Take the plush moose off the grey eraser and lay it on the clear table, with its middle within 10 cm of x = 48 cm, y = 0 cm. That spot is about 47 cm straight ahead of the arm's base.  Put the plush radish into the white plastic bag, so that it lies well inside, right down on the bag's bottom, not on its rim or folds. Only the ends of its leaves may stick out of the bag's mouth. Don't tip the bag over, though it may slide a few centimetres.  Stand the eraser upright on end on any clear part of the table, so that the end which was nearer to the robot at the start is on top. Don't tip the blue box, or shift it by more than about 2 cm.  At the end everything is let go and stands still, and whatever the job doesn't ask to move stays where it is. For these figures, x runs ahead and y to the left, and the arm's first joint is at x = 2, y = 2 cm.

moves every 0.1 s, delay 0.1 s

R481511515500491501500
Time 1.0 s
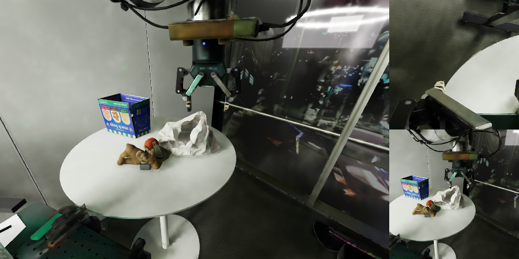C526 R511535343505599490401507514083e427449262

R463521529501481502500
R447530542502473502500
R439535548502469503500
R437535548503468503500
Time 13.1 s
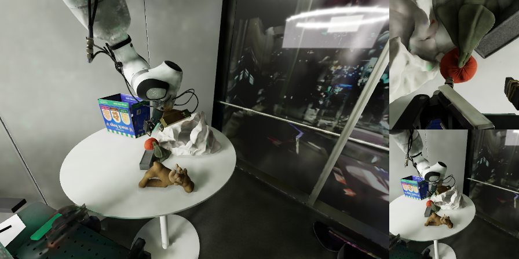C526 R455591423468591528435500424063e439463317

R502506503
R501502502
hold
R499497500
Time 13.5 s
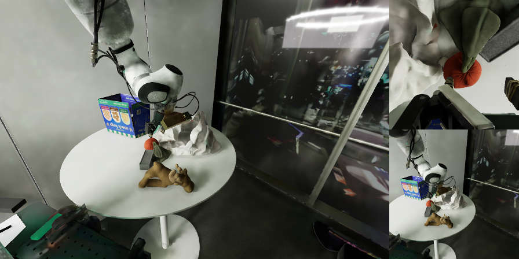C526 R456594424469591528433499426063e439465319

R499497499
R499498498
R499498498
R499499498
R499499498
R499499498
R499499498
R499499498
R499499498
R499499498
R499499498
R499499498
R499499498
R498513499502501502500
R497527500504502504500
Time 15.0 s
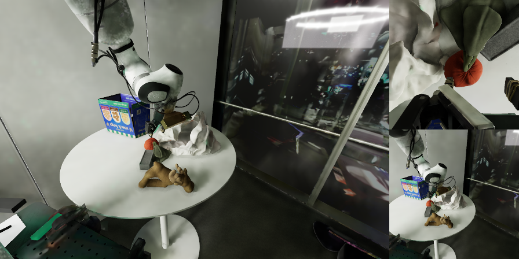C526 R456594424468591528433499426063e440465319

R497539502506503505500
R500548504506503505500
R503547506505502503500
R504543508504501502500
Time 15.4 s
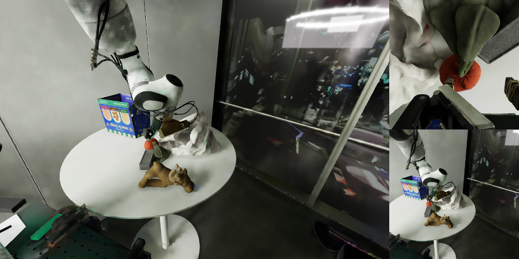C526 R453601423464587533430498429063e442467321

R503534511503500500500
R503528514503499500500
R502525515503499499500
R503525515
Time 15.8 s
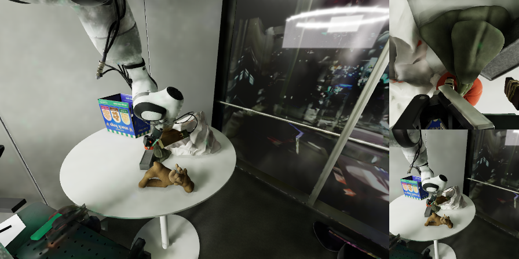C526 R452610423463586535429498430063e444471325

R504521513
R505516512
R506512511502499499460
R506509510502499499460
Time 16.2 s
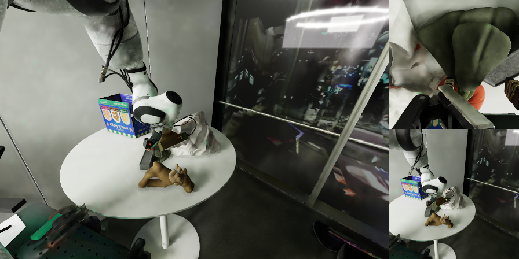C526 R452614424463586535429498430061e445474328

R506509509502499499460
R505510508502499499460
R504511506501499500460
R502510504500499500470
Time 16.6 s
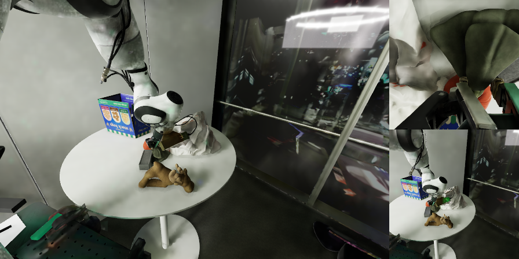C526 R453614426464586536429500429027e446474328

R501509502500500500477
R501509500500500500478
R501509499499500500479
R501509499499499500479
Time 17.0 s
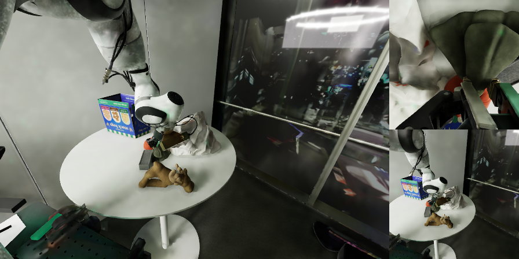C526 R453614427463585537429500429022e446475329

R501509499
R501509499
R501509498
R501509498
R501509498
R501509498
R501509498
R501509498
R501509498
R501509498
R501509498
R501509498
R500492498
R500475498
R501456496498499498490
R500438493496500498490
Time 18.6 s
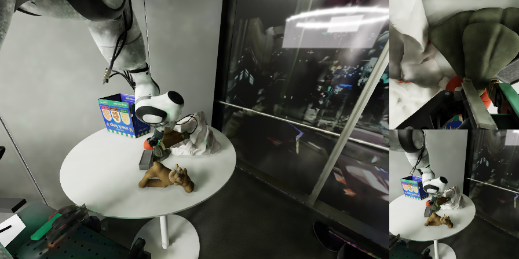C526 R454612428464585537429501429019e446474328

R499430485493504496483
R498428476491507495484
R497443466491517496484
R497459460492526498490
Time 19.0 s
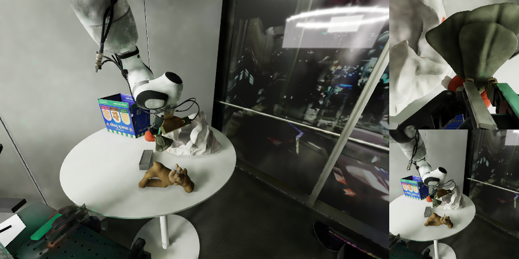C526 R456596429470588536427502432017e441467321

R500475455494533499490
R503486454496538499490
R504489455497540500490
R504489457498541501490
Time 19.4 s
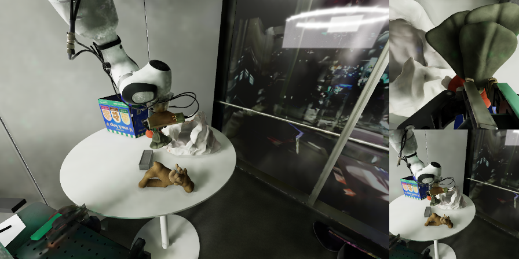C526 R457590421483590539409501458017e435460313

R501488467499530501490
R499487476500518501490
R498487484500509501490
R500488488500505501490
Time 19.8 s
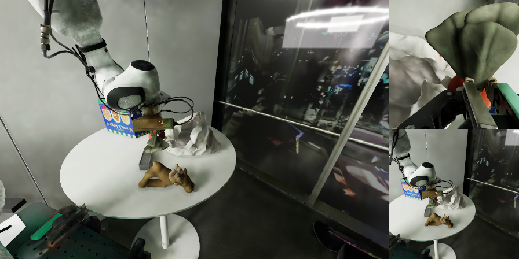C526 R458590414494591542401501485017e432457308

R500489490
R499490491
R497491492
R496493494
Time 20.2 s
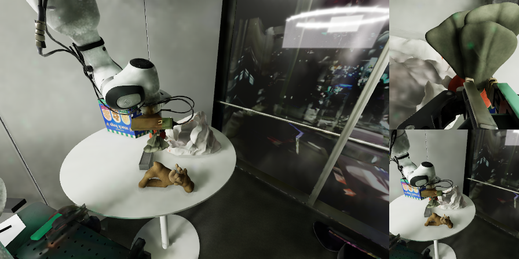C526 R458588413495591542401500488017e432456306

R497496497
hold
hold
R501503501
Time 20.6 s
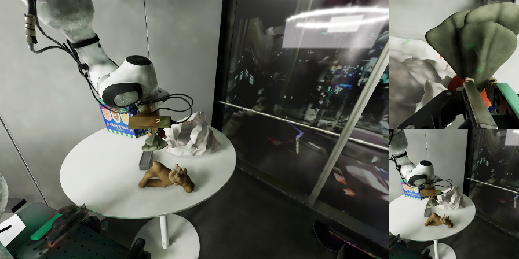C526 R457586411495591542401500489017e431455304

R501503502
R500503502
R500502502
R500502502
R500502502
R500502502
R501502502
R501502502
R501501503
R501501503
R501500502
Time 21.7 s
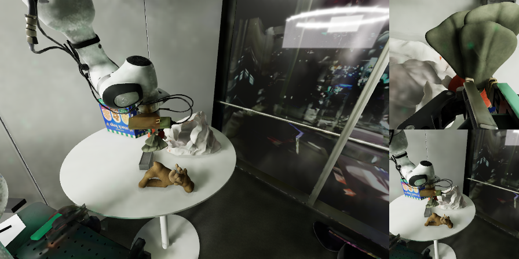C526 R457587411495591542401500489017e431455304

hold
hold
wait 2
R510500507500509500490
R520501515499518500490
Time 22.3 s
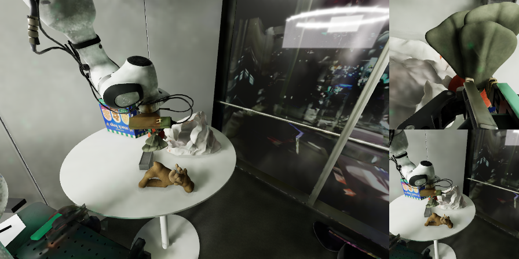C526 R458587412495591542401500489017e431456305

R527502522499526500490
R529503526499531499490
R528504529500532499490
R528505531500533499490
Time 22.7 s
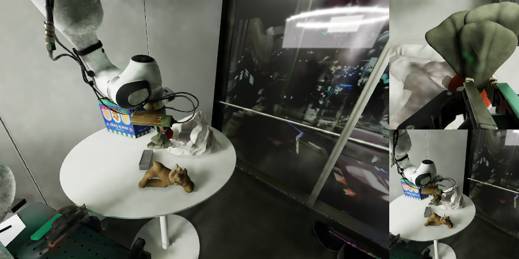C526 R466587416504592539401499513017e430457309

R528505532500532499490
R528505532500532499490
R526507534500525498490
R524509535501518497490
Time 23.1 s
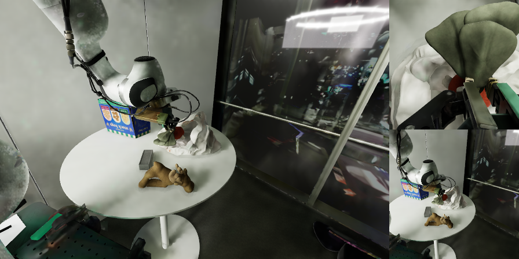C526 R475587423516592535410500543017e426462317

R522512536501511496490
R521514536501507496490
R519515536502504496490
R518515536503502496490
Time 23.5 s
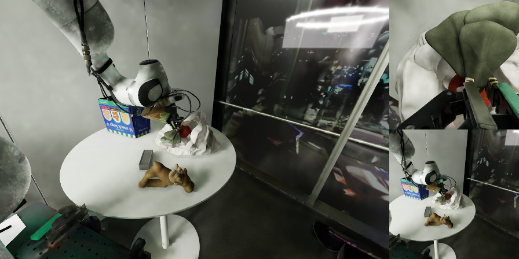C526 R482590432524591533415503553017e423469326

R515515536505500496490
R513514537507498495490
R511514536509498494490
R510515534510497493490
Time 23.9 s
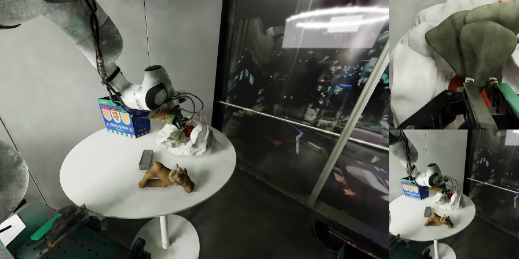C526 R487594441528589536415506552017e424476333

R508517530509496493490
R506519526508495493490
R504520521506493494490
R503521518505492494490
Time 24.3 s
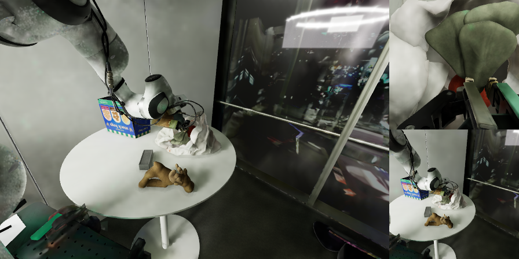C526 R490599447532585542414508550017e425483338

R502520514504491496490
R502520511504492497490
R502518509504493498490
R501517507503494499490
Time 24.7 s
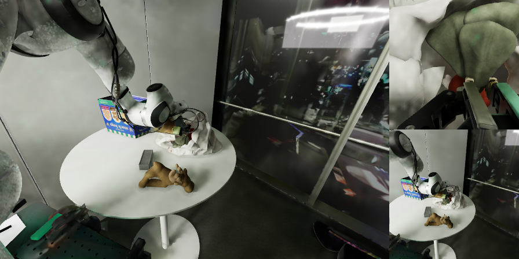C526 R491606450532583546411510544017e429488341

R499512506503495499490
R498509504502497499490
R498507503501498499521
R497507502501498499521
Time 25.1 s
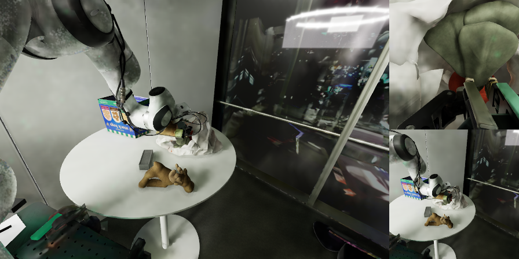C526 R492608451530582548409510541017e433489342

R497507502501498499520
R497505502501498499511
R497502503
R498500503
